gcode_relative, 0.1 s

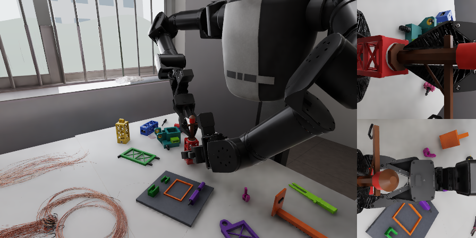R 229 -108 125, 23 68 -70, 94 -33 -1, 14. L 230 -105 39, -29 -82 -50, -94 34 0, 43. Camera 712 435 479, -57 -73 -38, -79 61 1

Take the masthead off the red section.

T1 G91 G1 X-0.3 Y0.3 Z1.7 A0.0 B0.0 C0.0 S0.0
T2 G91 G1 X-1.2 Y-0.9 Z0.5 A-0.1 B0.0 C-0.2 S29.3
